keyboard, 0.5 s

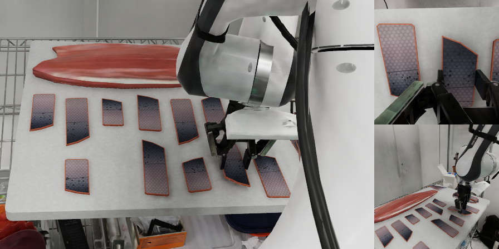R 179 689 712, 0 100 -1, -99 0 -13, 44. Camera 744, 8 64 76, 99 -13 0

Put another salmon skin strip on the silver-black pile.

> d43 r39 w27 x40
